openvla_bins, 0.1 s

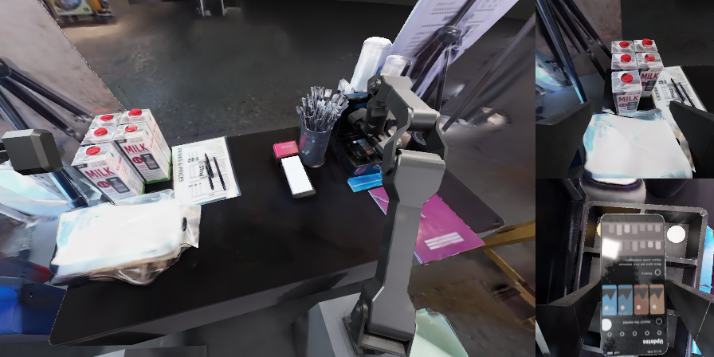R 357 -121 694, 31 41 86, 37 78 -51, 70. L -416 -41 345, -15 -20 97, 98 -14 12, 86. Camera 535, 0 -64 -77

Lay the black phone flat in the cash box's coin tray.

128 128 128 127 128 128 173 128 128 128 128 128 128 255
